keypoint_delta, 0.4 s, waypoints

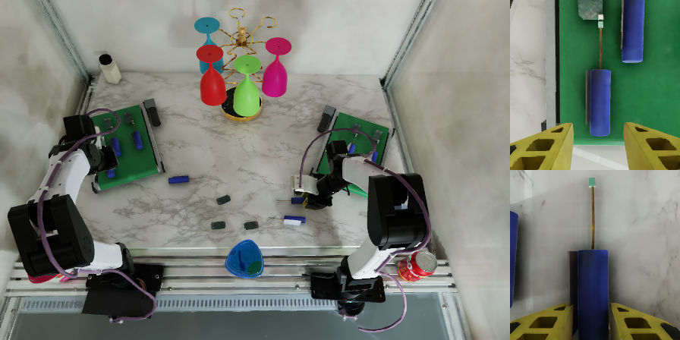R 186 927 421, -44 90 0, 0 0 100, 22. L -425 845 497, -18 89 43, 93 1 37, 34. Camera 946, 3 87 49, 100 -3 0

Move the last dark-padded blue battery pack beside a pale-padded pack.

R502456499502500521502501477 L500492500501498504501499504
